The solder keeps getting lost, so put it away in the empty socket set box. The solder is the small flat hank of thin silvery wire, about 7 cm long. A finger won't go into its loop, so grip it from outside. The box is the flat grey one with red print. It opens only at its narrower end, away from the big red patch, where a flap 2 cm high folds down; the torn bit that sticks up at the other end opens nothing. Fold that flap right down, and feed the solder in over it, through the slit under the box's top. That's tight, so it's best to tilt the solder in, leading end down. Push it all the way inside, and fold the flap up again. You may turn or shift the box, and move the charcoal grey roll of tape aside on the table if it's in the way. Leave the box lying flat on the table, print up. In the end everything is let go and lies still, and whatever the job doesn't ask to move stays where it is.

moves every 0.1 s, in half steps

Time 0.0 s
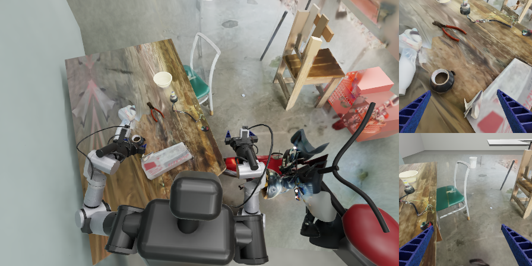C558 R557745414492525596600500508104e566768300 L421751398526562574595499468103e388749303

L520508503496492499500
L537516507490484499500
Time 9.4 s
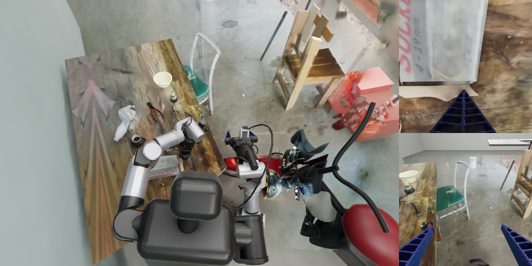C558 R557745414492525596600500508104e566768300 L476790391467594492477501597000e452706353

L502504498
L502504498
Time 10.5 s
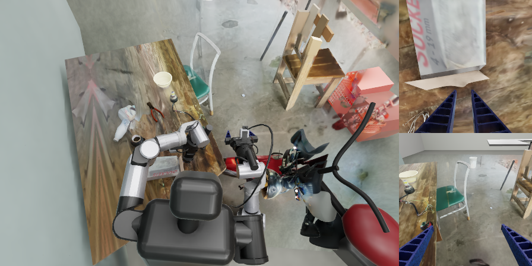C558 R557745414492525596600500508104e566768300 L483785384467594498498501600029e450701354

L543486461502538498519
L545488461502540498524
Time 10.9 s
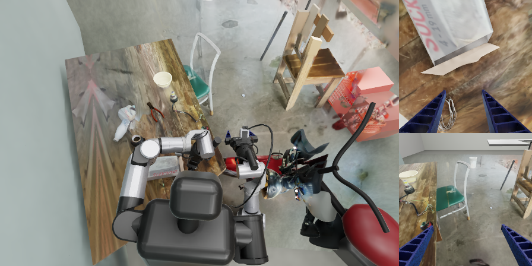C558 R557745414492525596600500508104e566768300 L492783376469595507526501597057e452698353

L545494461500538498500e521480493
L525496479500524500500e515482494
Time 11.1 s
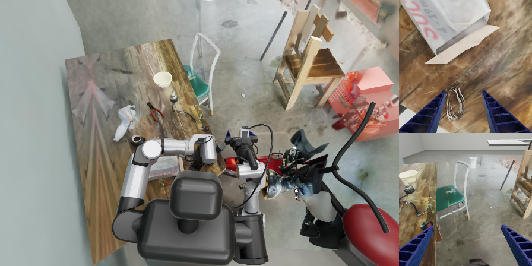C558 R557745414492525596600500508104e566768300 L496783372471595511538501593058e454697352

L518498482502520500500
L523498479502522500500
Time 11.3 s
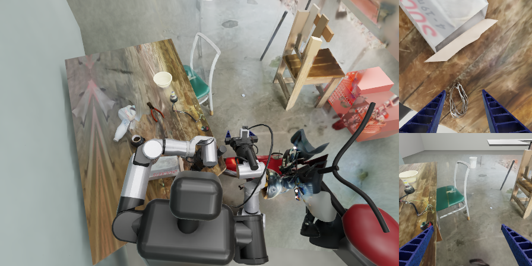C558 R557745414492525596600500508104e566768300 L498783370472595513544501590058e455696352

L527498475500524500500
L515496490502514500500
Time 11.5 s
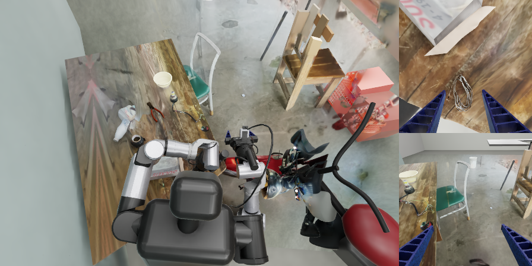C558 R557745414492525596600500508104e566768300 L500784368473595515551501586058e456696352

L513496492502510500500
L515496490502512498500
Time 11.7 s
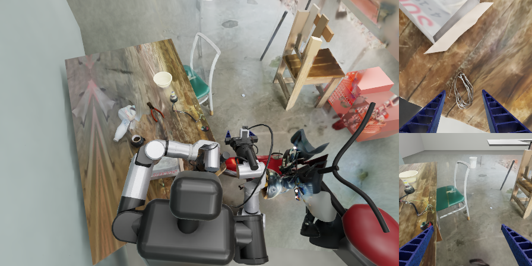C558 R557745414492525596600500508104e566768300 L501784367474595516554501584058e457696352

L515496490500512498500
L511496493500510500500
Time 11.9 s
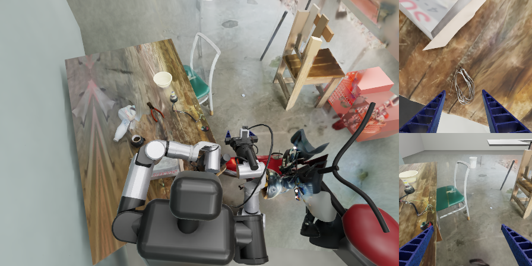C558 R557745414492525596600500508104e566768300 L503784365475595517557501582058e457696351

L511496495502508500500
L509496495502508500500
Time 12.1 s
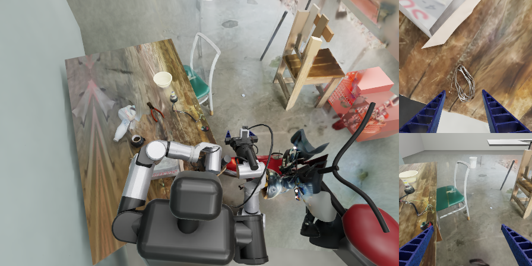C558 R557745414492525596600500508104e566768300 L504784365475595517559501580058e458696351

L509496495502508500500
L511496495500506500500
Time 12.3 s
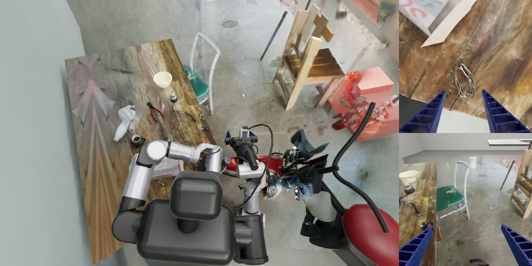C558 R557745414492525596600500508104e566768300 L504784364475595518562501579058e459696351

L508496497500506498500
L504496501
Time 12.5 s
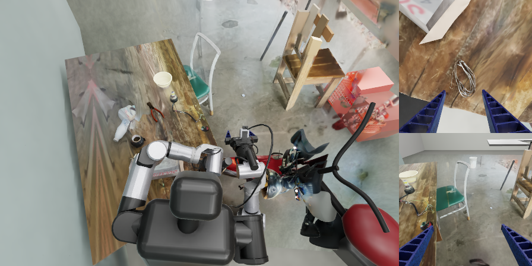C558 R557745414492525596600500508104e566768300 L505784363476595518563501578058e459696351

L499496504
L499494506
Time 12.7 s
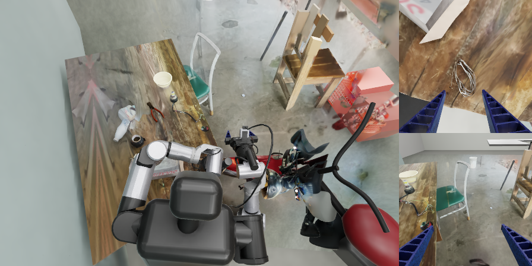C558 R557745414492525596600500508104e566768300 L505784363477595518563501577058e459696351

L499494506
L499496506
L499496504
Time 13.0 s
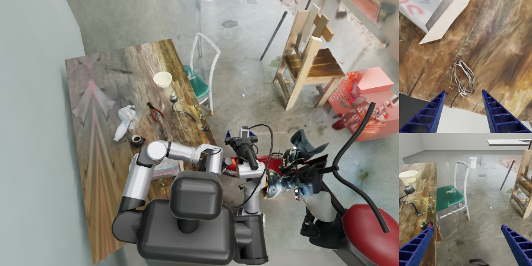C558 R557745414492525596600500508104e566768300 L505784363477595519563500577058e459695351

hold
hold
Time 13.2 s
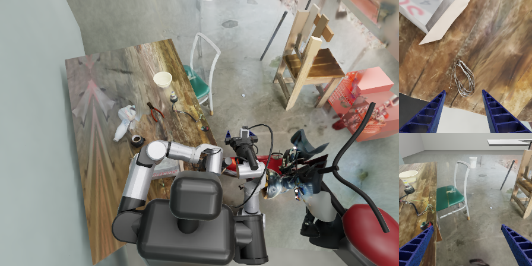C558 R557745414492525596600500508104e566768300 L505783363477595519563500577058e459695351

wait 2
L496516499500500500494
L494528499500500500494
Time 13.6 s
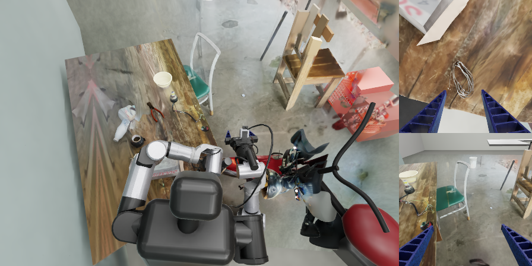C558 R557745414492525596600500508104e566768300 L505785364477595519563500577054e459696351

L493532495
L497526496
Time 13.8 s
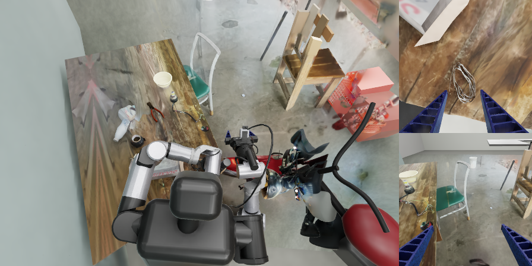C558 R557745414492525596600500508104e566768300 L504788364477595519563500578052e458697351

L499522496
L499514496
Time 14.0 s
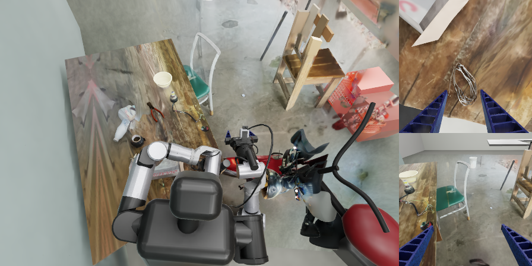C558 R557745414492525596600500508104e566768300 L504789364477595519563500577052e458698351

L499512496
L501514496
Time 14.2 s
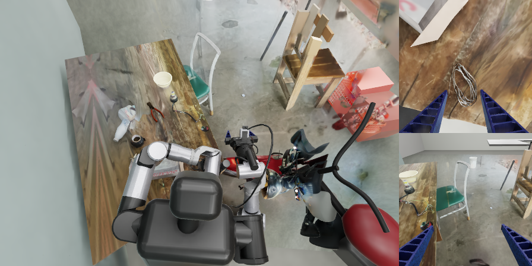C558 R557745414492525596600500508104e566768300 L504790364477595519563500578052e458699351

L501516496
L501512496
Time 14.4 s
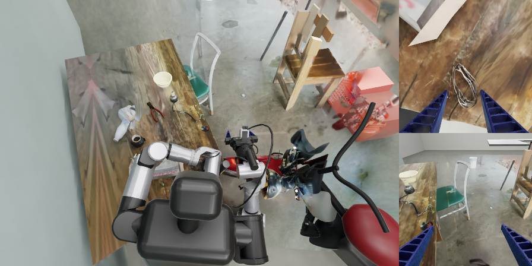C558 R557745414492525596600500508104e566768300 L504791364477595519563500577052e459699351

L501510496
L501510496
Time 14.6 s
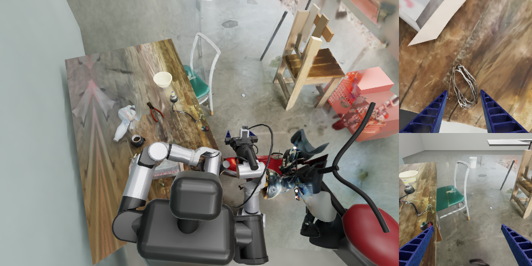C558 R557745414492525596600500508104e566768300 L504792364477595519563500577052e459700351

L501508496
L500506498
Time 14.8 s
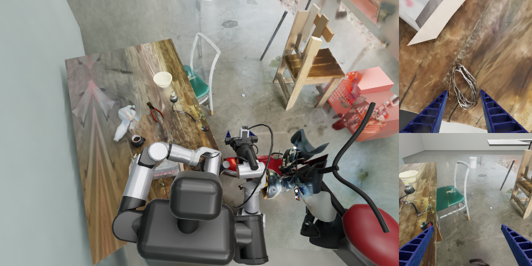C558 R557745414492525596600500508104e566768300 L504792364477595519563500577052e459700351

L500506498500500502478
L501506496500500502478
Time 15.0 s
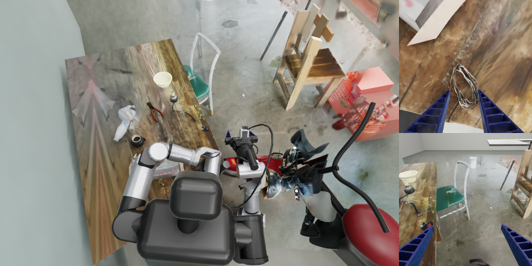C558 R557745414492525596600500508104e566768300 L504792364476595519563500578045e459700351

L501506496500500500486
L501506496500500500487
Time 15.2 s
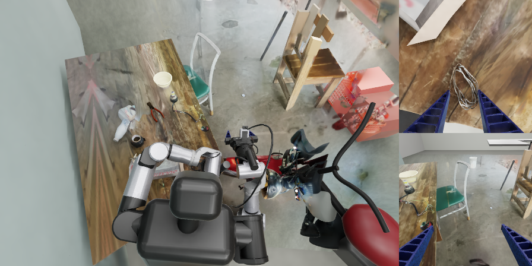C558 R557745414492525596600500508104e566768300 L504792364476595519563500578045e459700351

L501506496498500500487
L501504496
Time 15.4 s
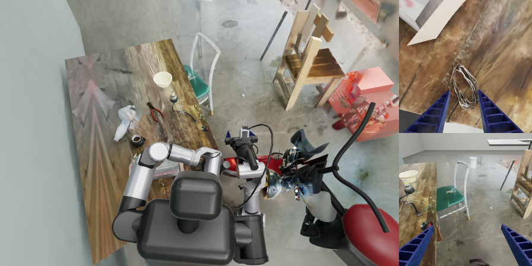C558 R557745414492525596600500508104e566768300 L504792364476595519563500578045e459700351

L501502496
L501502496
L501502496
L501502496
L501502496
L501502496
L501502496
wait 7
L498480500
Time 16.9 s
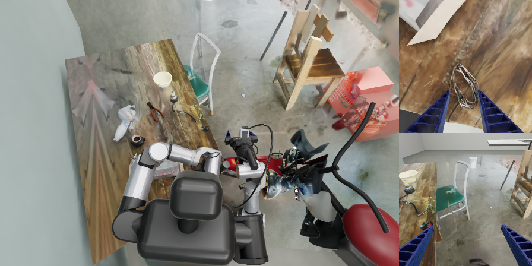C558 R557745414492525596600500508104e566768300 L504791363476595518563501578045e459699351

L496460503
L491460523502486496490
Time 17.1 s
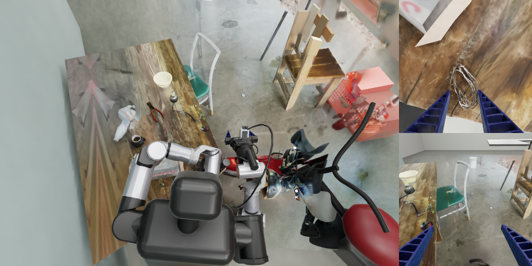C558 R557745414492525596600500508104e566768300 L504788364476596517561501579045e457698352

L486478530501470490490
L481488538500462488490
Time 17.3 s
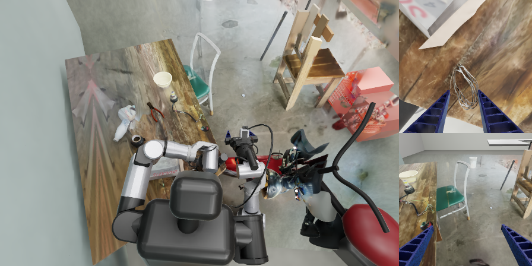C558 R557745414492525596600500508104e566768300 L502786367478596515551498586045e454697352

L479490540497462490490
L479492540497464490490
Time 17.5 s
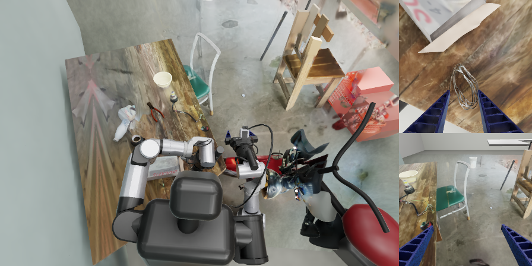C558 R557745414492525596600500508104e566768300 L500785371480597511539498592045e451697353

L479492542498464488490
L479492542498462488490
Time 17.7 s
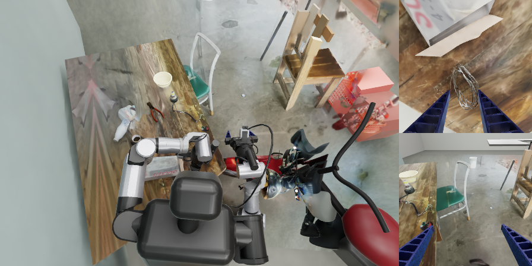C558 R557745414492525596600500508104e566768300 L498785375484598507526498596045e447698354

L479492542499462490490e467516506
L479492540499464490490e469518504
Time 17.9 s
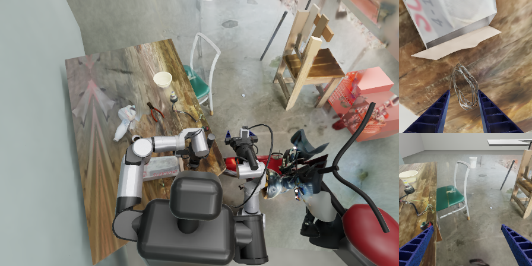C558 R557745414492525596600500508104e566768300 L496784379487599505513497599045e444699354

L479492540497462490490
L479492540497464490490
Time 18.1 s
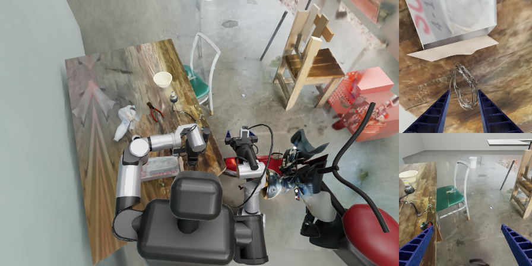C558 R557745414492525596600500508104e566768300 L494783383490599502499498600045e441700354

L482494534499470490490
L485494526499478494490
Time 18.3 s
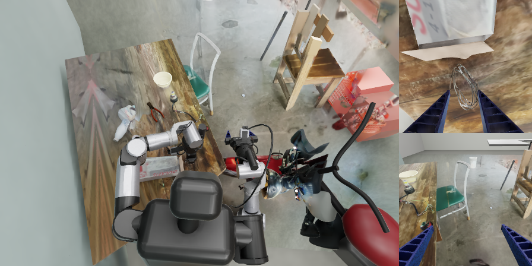C558 R557745414492525596600500508104e566768300 L492783386493600500489499599045e439700354

L488496519499482496490
L488496517501484496490
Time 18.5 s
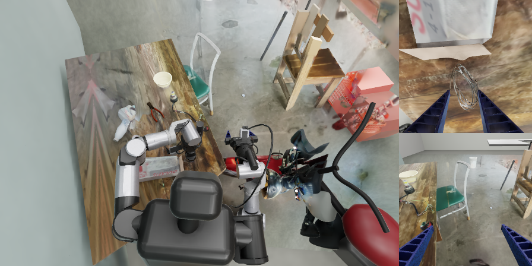C558 R557745414492525596600500508104e566768300 L491783387495600499483500599045e438701354

L488498515501488496490
L491498511501490496490
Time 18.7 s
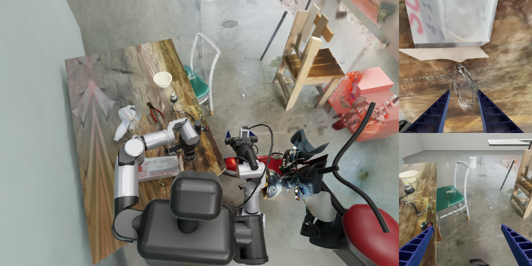C558 R557745414492525596600500508104e566768300 L490783388497600499479500598045e436701354

L489500505500494498490
L490502501
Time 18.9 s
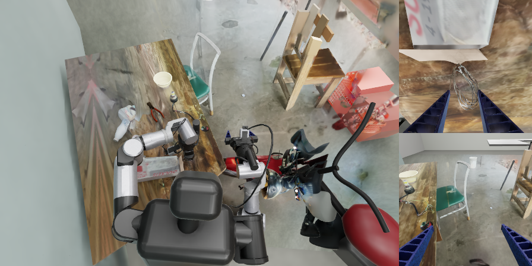C558 R557745414492525596600500508104e566768300 L489783389497600499478500597045e435701354

L490504501
L490504501
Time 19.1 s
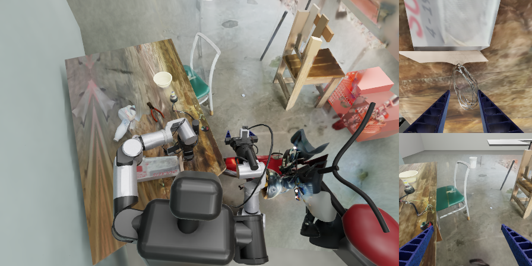C558 R557745414492525596600500508104e566768300 L489784388498600499478500597045e434701354

L492500501
L496498501
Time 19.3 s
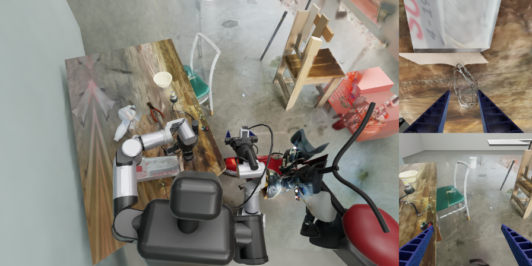C558 R557745414492525596600500508104e566768300 L488784388498600499478500597045e434701354

L496498503
L498498504
L498498504
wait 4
L493510493500502500490
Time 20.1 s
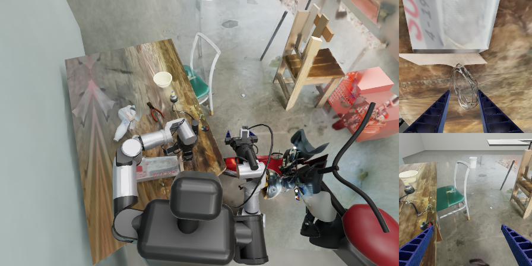C558 R557745414492525596600500508104e566768300 L488784389497600500478500598045e433701354

L486518486500504500490
L478520485
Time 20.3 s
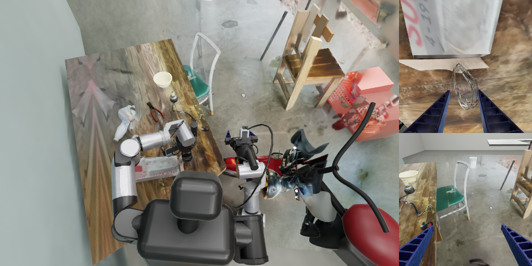C558 R557745414492525596600500508104e566768300 L486785387497600500479500598045e431702354

L475514491
L475510493
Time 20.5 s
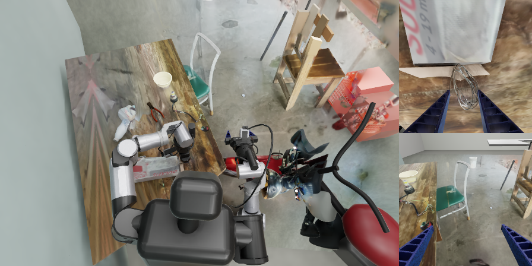C558 R557745414492525596600500508104e566768300 L484786387497600500479500598045e429702354

L479508493
L483508494
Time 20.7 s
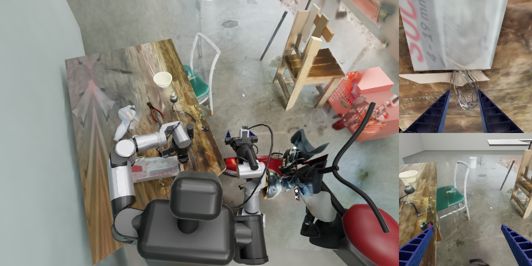C558 R557745414492525596600500508104e566768300 L482787386497600500479500598045e427702353

L490506497
L492504497
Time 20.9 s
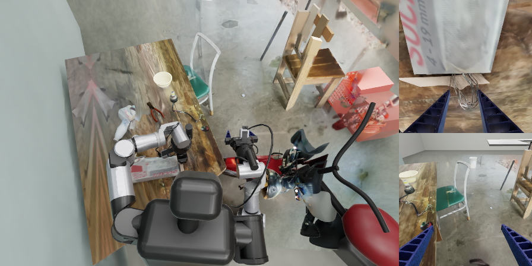C558 R557745414492525596600500508104e566768300 L481787386497600500479500598045e426702353

L493504495
L488506496
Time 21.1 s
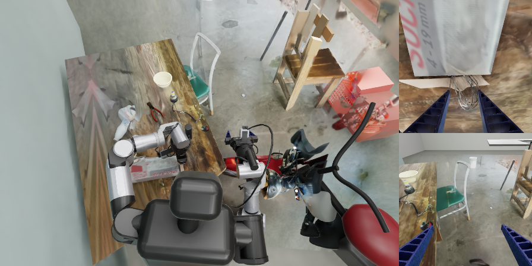C558 R557745414492525596600500508104e566768300 L480787386497600500479500598045e425702353

L488506496
L488506496
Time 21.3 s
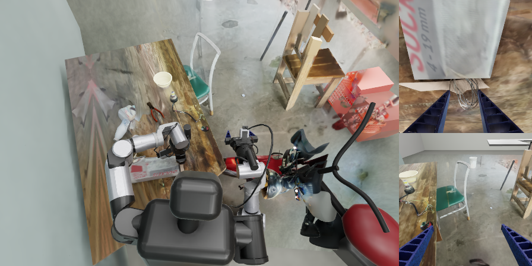C558 R557745414492525596600500508104e566768300 L479788386497600500479500598045e424702353

L495504495
L496504498
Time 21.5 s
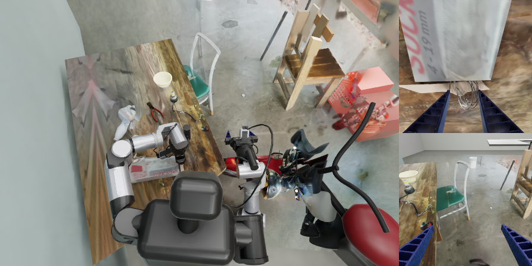C558 R557745414492525596600500508104e566768300 L478788385497600500479500598045e423702353

hold
hold
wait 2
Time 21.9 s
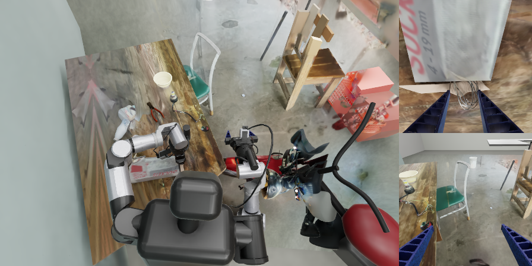C558 R557745414492525596600500508104e566768300 L478788385497600499479500598045e423702353

L500502498500500500514
L500502498500500500513
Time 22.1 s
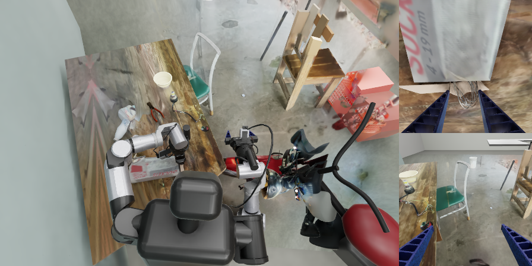C558 R557745414492525596600500508104e566768300 L478788386497600500479500598051e423702353

L500502498498500500509
hold
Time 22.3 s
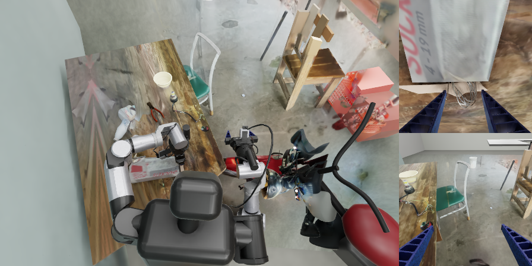C558 R557745414492525596600500508104e566768300 L478788386497600499479500598056e423702353

hold
hold
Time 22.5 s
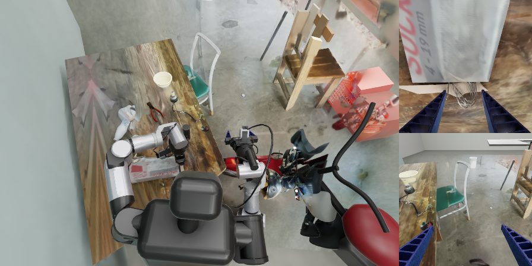C558 R557745414492525596600500508104e566768300 L478788386497600499479500598056e423702353

L520494503
L540490505
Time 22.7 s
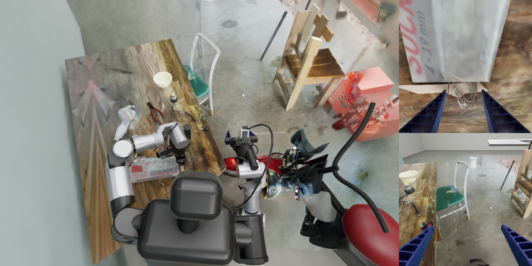C558 R557745414492525596600500508104e566768300 L480788385496600499479501598056e426702353

L553484511502502498490
L551482513502500498490
